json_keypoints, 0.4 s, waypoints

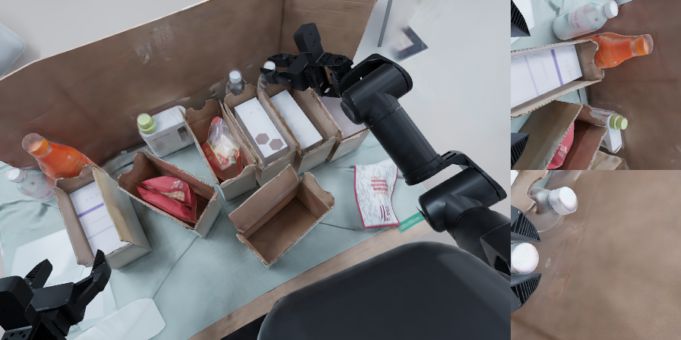R 646 -225 213, 76 42 -50, 49 -87 0, 34. L 362 338 278, 78 -21 -59, -25 -97 1, 94. Camera 156 47 921, 31 -15 -94, -43 -90 0
{"right": {"points": [554.8, -275.9, 273.0, 632.4, -201.7, 213.0, 658.7, -248.7, 213.1]}, "left": {"points": [268.7, 362.9, 348.8, 347.6, 282.3, 278.5, 376.8, 392.9, 277.4]}}

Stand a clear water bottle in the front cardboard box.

{"right": {"points": [558.9, -274.8, 310.5, 644.0, -214.9, 250.1, 653.9, -232.7, 249.8]}}
